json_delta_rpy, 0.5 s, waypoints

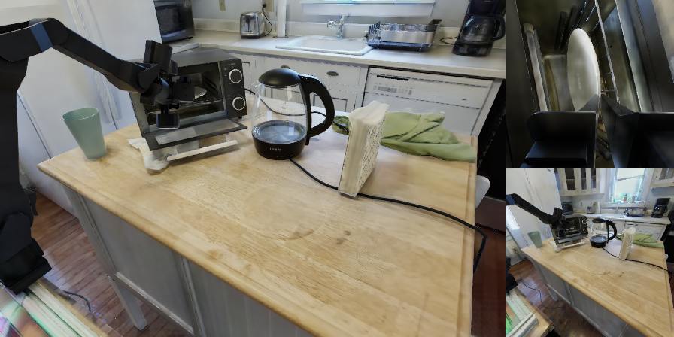R 537 110 117, 75 44 -49, -43 -24 -87, 1. Camera -66 -533 408, 71 44 -55, 50 -86 -3

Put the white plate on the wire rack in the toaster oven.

{"arm": {"position": {"x": 3.0, "y": 2.6, "z": -7.1}, "rotation": {"roll": 0.0, "pitch": -0.2, "yaw": 0.9}, "grip": 0.00}}
